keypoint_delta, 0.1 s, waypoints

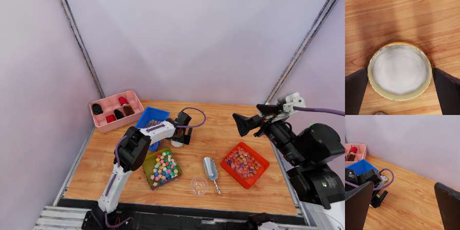R 256 386 357, -39 -9 92, 92 -10 38, 91. L 47 832 524, 14 87 47, 96 0 -28, 91. Camera 849, 1 75 66, 100 -2 0

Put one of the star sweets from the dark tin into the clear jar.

R500500500538496516462504484 L499502499480503504516502493
